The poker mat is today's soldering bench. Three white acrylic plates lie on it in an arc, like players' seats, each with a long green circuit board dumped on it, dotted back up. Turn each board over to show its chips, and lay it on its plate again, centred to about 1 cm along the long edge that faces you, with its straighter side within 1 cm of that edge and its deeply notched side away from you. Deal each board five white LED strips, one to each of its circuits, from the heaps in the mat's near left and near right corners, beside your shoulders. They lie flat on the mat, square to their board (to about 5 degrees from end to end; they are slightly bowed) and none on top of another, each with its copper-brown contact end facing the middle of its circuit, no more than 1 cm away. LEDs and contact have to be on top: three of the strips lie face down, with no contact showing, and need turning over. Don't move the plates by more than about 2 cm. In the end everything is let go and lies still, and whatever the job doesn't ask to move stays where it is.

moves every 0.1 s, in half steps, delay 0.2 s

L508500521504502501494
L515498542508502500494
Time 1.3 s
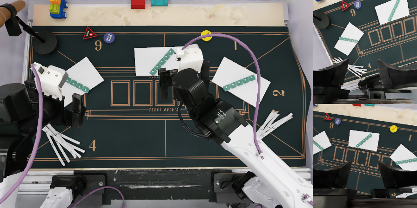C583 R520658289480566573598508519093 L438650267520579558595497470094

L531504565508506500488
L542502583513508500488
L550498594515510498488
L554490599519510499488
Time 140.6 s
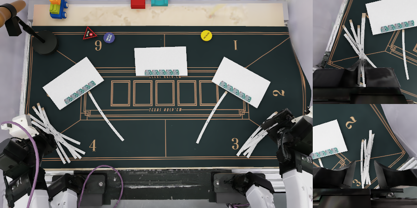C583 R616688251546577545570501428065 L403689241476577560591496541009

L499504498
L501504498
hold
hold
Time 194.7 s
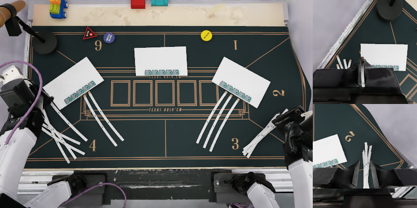C583 R626689258550572548568503427038 L395687280460573555579497562009

R504552495492498506489 L579534467494502500500
R499552489490500507494 L572538467496502501500
R496544486490500505500 L558540467496502501500
R492540485490500505500 L548538472498502501500
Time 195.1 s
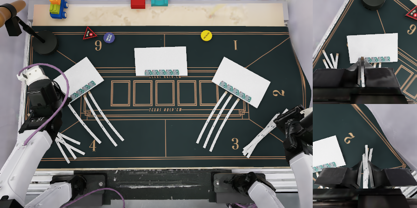C583 R628693260548573549569502428021 L413690281465574557583497555009

R492534483493500504500 L526528476
R492532483493500504500 L512534481498498501500
R490532483494500505500 L504542480495498503500
R490534483493502504500 L502550480493500502500
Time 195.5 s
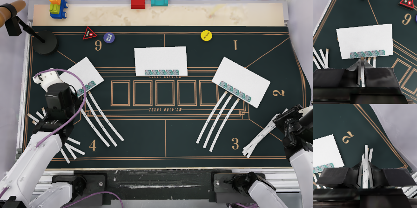C583 R628695260547574547569502428020 L421693280468574559585496552009

R489534480493502504500 L503550476491502504500
R490534478493502504500 L498548472489500503500
R488534478493502504500 L496544470487500502500
R488536478493502504500 L495546467487500502500
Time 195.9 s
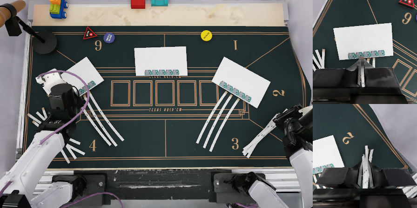C583 R629695261548574548570502428020 L422695281468573560586495552009

R488536478493502504500 L494546465485500502500
R488538476492502506500 L494542465487500502500
R488538476492502506500 L494536469487500502500
R488538476490502505500 L496534470487500502500
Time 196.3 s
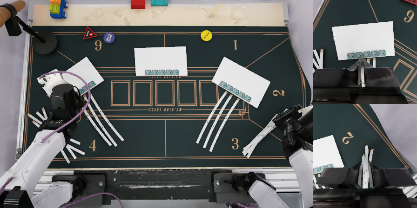C583 R629696261548574548570502428020 L422697280468574559586496552009

R486540475490502505500 L494534469487500502500
R486538475490502505500 L494534469487500502500
R486534475492502506500 L496530472489500503500
R488532476493502504500 L498520479493500502500
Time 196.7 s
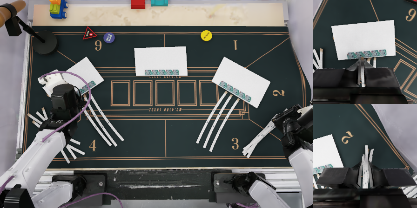C583 R629697261547574548570502428020 L422698279468574558586497552009

R488530476493502504500 L498508491
R486530475493502504500 L497500497
R488530478493502504500 L498496501
R489526480493502504500 L498496501
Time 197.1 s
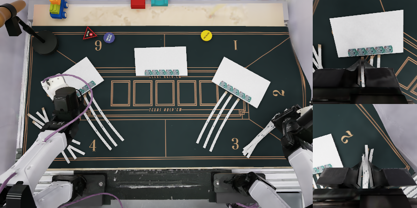C583 R628698260547574547570502428020 L422702276467577555586499552009

R495516488 L498498501
R499506496 L499498502
hold
hold
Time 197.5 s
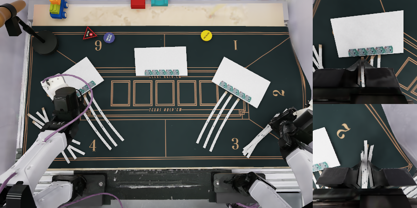C583 R627701258546577545570501428020 L422701276467577555585500552009

hold
R501500496500502500494 L500498500500500500514
R501500498500502500494 L500498500500500500513
R501500498499500502490 L500498500500500500510
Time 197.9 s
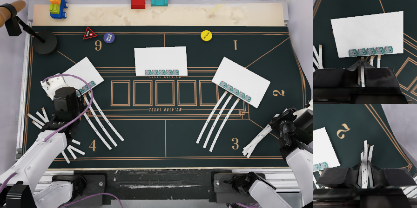C583 R627701258546577545569500428019 L422701276467576555585500552009

R498500499499500502492
R498500499499500502493
R498500501499498502495
R498500501499498502495
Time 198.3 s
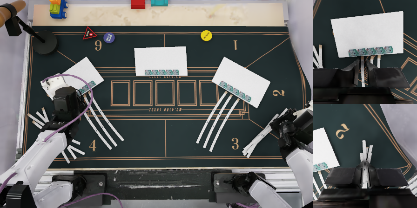C583 R627701258547576544569500428009 L422701276467576555585500552021

R498500501499498502495
R498500501499498502504 L499494502
L500490506502500499500
R498498501 L502478515509500498500
R499494504502498501500 L505464524514500496500
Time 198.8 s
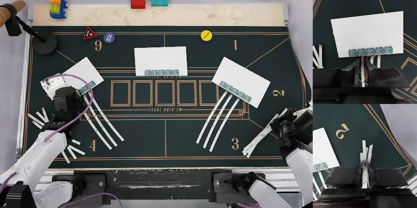C583 R627701258547576544569500428008 L422701276467576555585500552021

R500484506 L518450539522500490500
R500476506502500499500 L530438553528498483500
R496462505502502501500 L555438562532500470500
R496450507501504498500 L579436573537502461500
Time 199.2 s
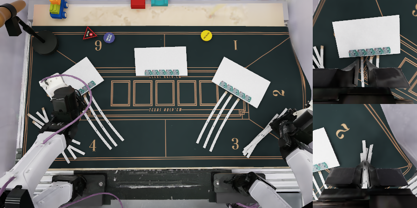C583 R627701258546577545569500428008 L422699277467575557585498552021

R499448510503506497500 L576444566532502461500
R495444526506506495500 L585444565531504457525
R484448535506504495500 L590442562531504453525
R481452538504504495500 L585444558529504457518
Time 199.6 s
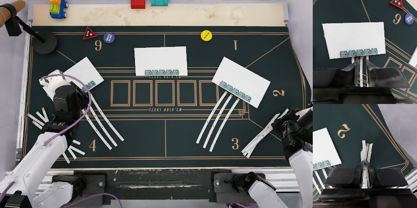C583 R626697257545578543568501427008 L429695282475572565584483551024

R486454542509502492500 L594440557528506454500
R493458540509500492500 L599436554527506450500
R497466532509500492500 L589438551524506455500
R502468528509500492500 L595434546522508452500
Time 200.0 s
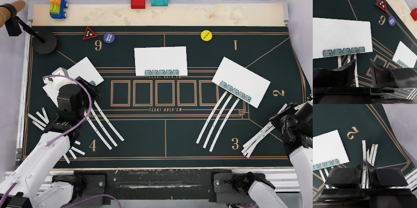C583 R622693262544578544569501428008 L439692287488569571581465548045

R506474521507502492500 L598432543521510450500
R508478517507502492500 L591436539520510454500
R508478515507502492500 L596432534518510451500
R508478517506502493500 L601430532517510449500
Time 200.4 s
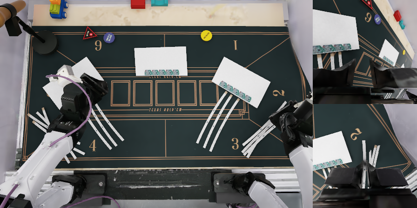C583 R621692263544578545570502429008 L450687290502566575574449543045

R508478517506502493500 L593432529516510453500
R508478517506502493500 L598426527515512450500
R505484512506502495500 L600426523513514450500
R505490506 L592430521510514453500
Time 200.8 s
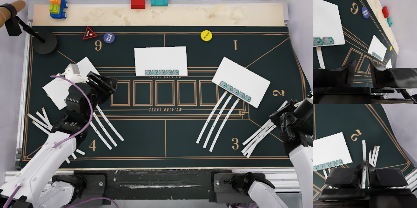C583 R622691264545577545570501428008 L461682291515561578565435539045

R503494503 L596426514508516450500
R501494502 L599426510506516450500
R501494502 L591432508505516454500
R501494502 L595428503503518453500
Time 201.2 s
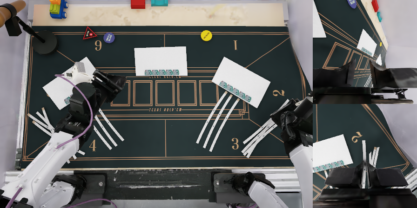C583 R622690265546576545569501428008 L470677292527556578556424535045

R501496502 L596426499502520451500
L587430496501518454500
L590426491499522454500
L592422485498522451500
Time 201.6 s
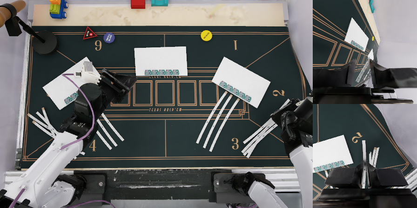C583 R622689265547575546569501428008 L483671290543549576542415532045

L584426489498522456500
L587424482496524455500
L586422475495526455500
L578426477495524459500
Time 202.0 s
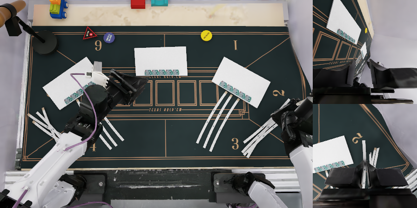C583 R622689266547575546569501428008 L493665287556543571529410532045

L579422471493526458500
L575424472491526460500
L571426471490524462500
L554440478494520469500
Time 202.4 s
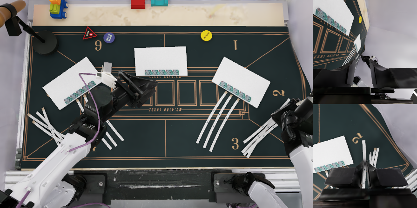C583 R622689266547575546569501428008 L502659283568537564518408534045

L548446479495518474500
L542450483497518476500
L543450481497518476500
L540450483498518479500
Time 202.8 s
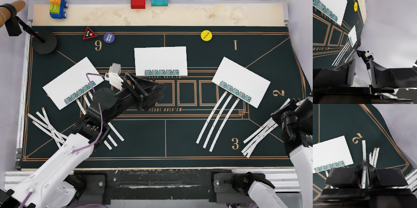C583 R622689266547575546569501428008 L508654279575532558510408538045

L538452484500516479500
L535452487501516482500
L532456491501514484500
L530460490502514486500
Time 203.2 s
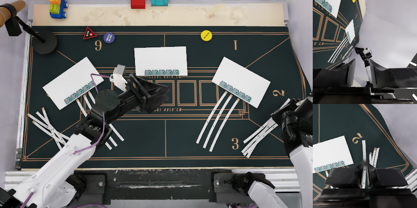C583 R622689266547575546569501428008 L511652277579530554507409540045

L532462489502514486500
L531464488503514488500
L528466491503512488500
L522466496503510488500
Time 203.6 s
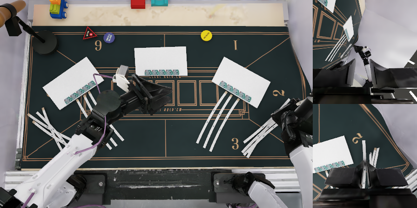C583 R622689266547575547569501428008 L513650275581528552505409541045

L519468499503508488500
L519468499503508488500
L519470499503510490500
L515472498504508493500
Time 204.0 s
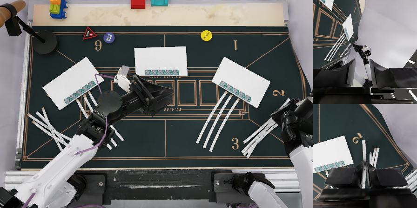C583 R622689266547575547569501428008 L514650275582527551505409541045

L511480497504506495500
L505490497
hold
hold
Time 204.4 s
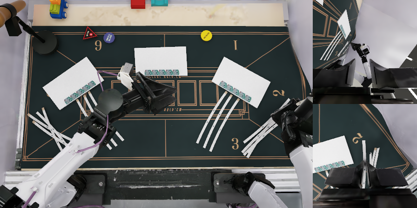C583 R622689266547575547569502428008 L516646275584523549503408539045

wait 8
R490498514507502506500
R479494527516502511500
R461488549525502520500
R445482567534500527500
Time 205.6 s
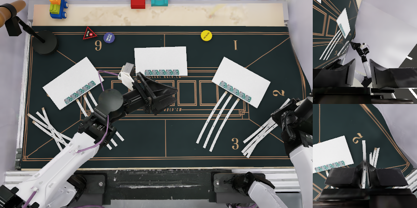C583 R622689266546575547569503428008 L516646275585523548503408539045

R449482562531498524500
R444480565532498526500
R437476567533498529500
R440478562529498527500
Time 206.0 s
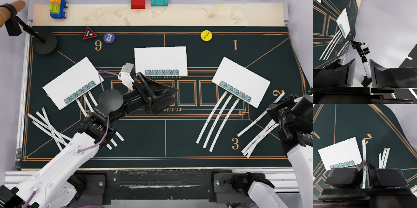C583 R616688272539573556568518429008 L516646275585523548503408539045

R432476561528496531500
R430476563528496533500
R436478556525496530500
R429474556526494533500
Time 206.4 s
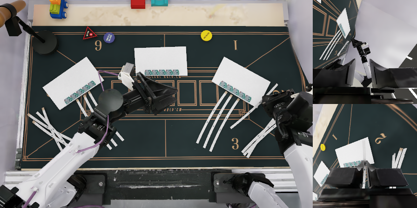C583 R607685280530569566566535433008 L516646275585523548503408539045

R425468557525494535500
R433470551522494531500
R425468549521492533500
R421462550522492538500
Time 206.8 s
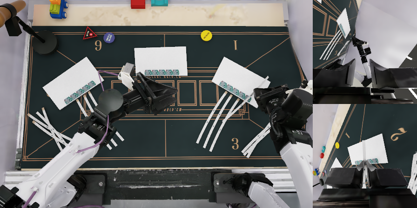C583 R598682286518565574561551440008 L516646275585523548503408539045

R428462546521492533500
R423458544521490535500
R419454543520490539500
R427458537517490534500
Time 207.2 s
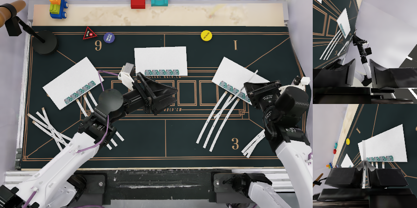C583 R587679291506560579554565447008 L516646275585523548503408539045

R421456535516488538500
R417450534515486540500
R425452530515488536500
R417448528514486537500
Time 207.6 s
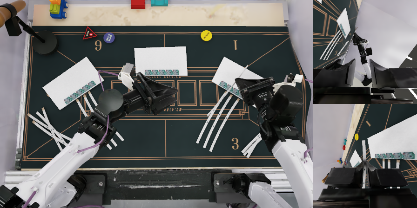C583 R577675294493556583545576453008 L516646275585523548503408539045

R413442527515484540500
R424446524513486535500
R419444520512484537500
R414440516509482540500
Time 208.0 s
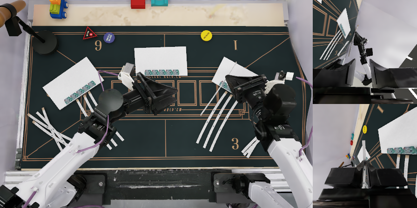C583 R566671295480550584534584458008 L516646275585523548503408539045

R425444515511484534500
R418440509508482538500
R417434507507480540500
R425440507506482535500
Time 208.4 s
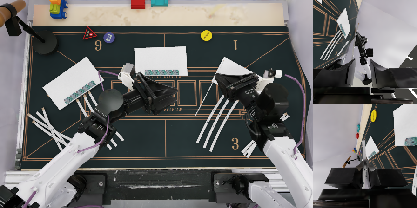C583 R556667295466544583523590462008 L516646275585523548503408539045

R424438503504480535500
R429438500504482535500
R430440498504480535500
R445450503505484526500
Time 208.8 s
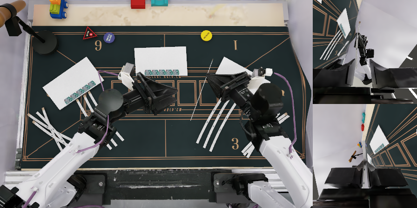C583 R547663294455539581513592463008 L516646275585523548503408539045

R453456503504486522500
R458458502503488518500
R456458500505488518500
R458458500506488516500
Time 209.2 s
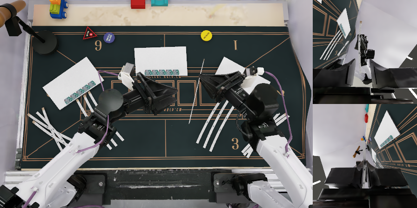C583 R540659292445533577503592462008 L516646275585523548503408539045

R463460504506488514500
R468466503505490512500
R471470506504490509500
R470472504504490507500
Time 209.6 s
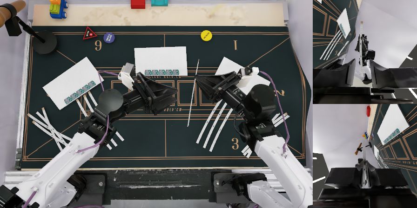C583 R536656291440530574499592462008 L516646275585523548503408539045

R469474506504490507500
R472476504505492506500
R477476508505494506500
R481474509507494504500
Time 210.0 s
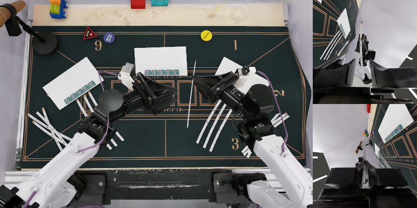C583 R534656290438530573498592460008 L516646275585523548503408539045

R485474510507496504500
R485476510507496504500
R485476510507496504500
R487478509506496502500
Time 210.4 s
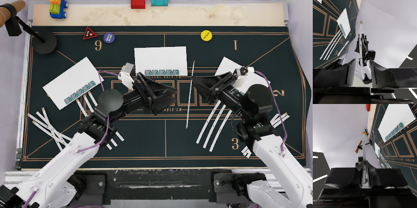C583 R533656290437529572497592460008 L516646275585523548503408539045

R492484506
R497492503
R498502499
R499506498
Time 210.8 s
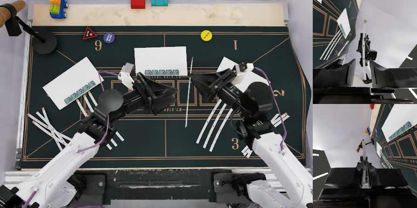C583 R531653291436526572497593463008 L516646275585523548503408539045

R501506498
R501506498
R502506499
R502506499
R502506499
R501506498
R501506498
R502506499
R502506499 L507500504
R501506498 L512500510
R501506498 L524502517
R501506498 L532506520
R501506498 L536506519
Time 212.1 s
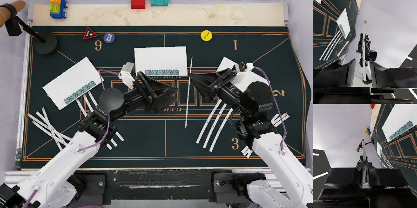C583 R531652291435526572497593463008 L517646276585523548503408539045

R501504498 L526502510
R501504498 L521498508
R501504498 L517494507
L520494510
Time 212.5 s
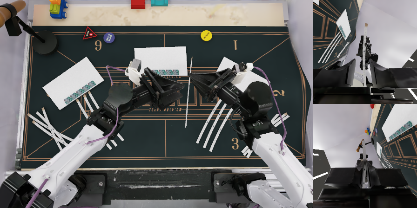C583 R531652291435526572497593463008 L522648279585524547504408540045

L521496508501502496500
L521496508
L519494506
L518494503
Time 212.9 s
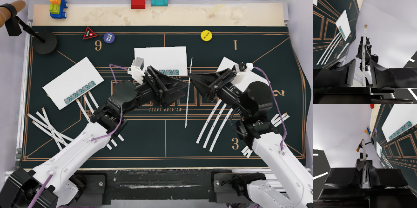C583 R531652291435526572497593463008 L524649280584525547505408540045

L513492500
L509490498
L506488500
L504488499
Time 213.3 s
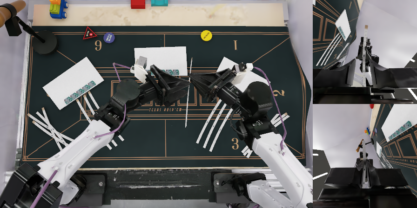C583 R531653291435527571497593463008 L526650281585525547505408540045

L504488499
L505490497
L504494499499500496494
L502496499499500498494
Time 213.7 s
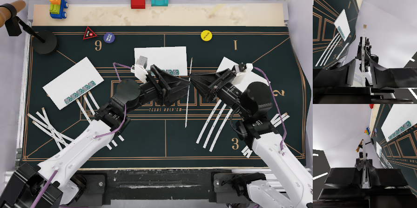C583 R531653291435527571497593463008 L526649281585524547504408539045

L500498500498500499488
L500500500498500499488
L500500500498500499488
L498502499499500502488
